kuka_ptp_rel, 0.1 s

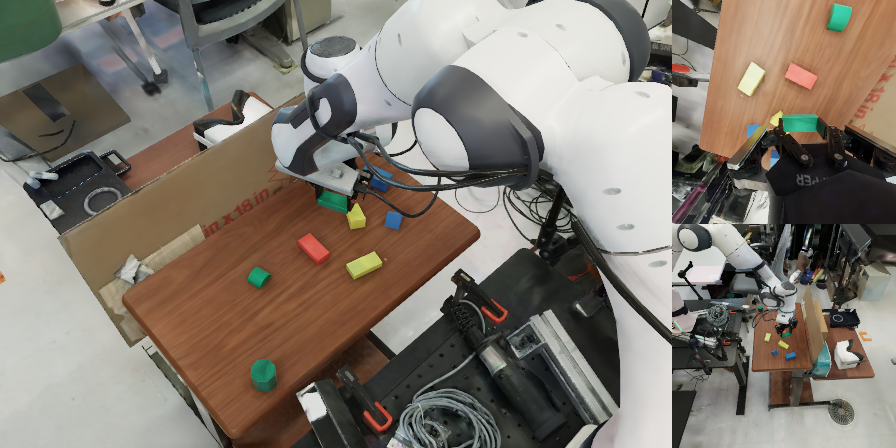R joints 5 42 -12 -105 13 145 50, 631 -67 69, -2 1 -100, 90 44 -1, 60. Camera 52 404 972, 47 -38 -79, -63 -77 0

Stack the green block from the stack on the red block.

PTP_REL {A1 0.95, A2 -0.02, A3 -0.25, A4 -0.40, A5 0.50, A6 0.29, A7 2.00}
GRIP(20.1)
